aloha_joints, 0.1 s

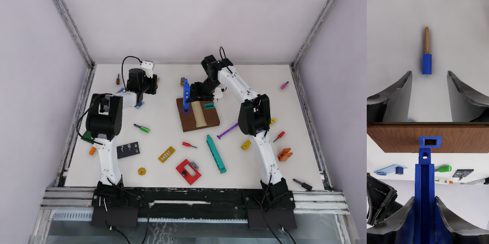R joints 25 144 136 -74 -30 104, 429 17 117, -10 51 -86, -98 -22 -2, 24. L joints -8 123 74 20 9 4, 555 207 68, 84 -27 -47, -30 -95 2, 44. Camera -185 27 990, 49 1 -87, 1 -100 -1
[-0.141, 2.141, 1.285, 0.346, 0.159, 0.074, 0.50, 0.428, 2.514, 2.374, -1.296, -0.524, 1.822, 0.28]

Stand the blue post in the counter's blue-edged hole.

[-0.141, 2.141, 1.284, 0.346, 0.159, 0.074, 0.49, 0.426, 2.500, 2.366, -1.294, -0.520, 1.820, 0.00]
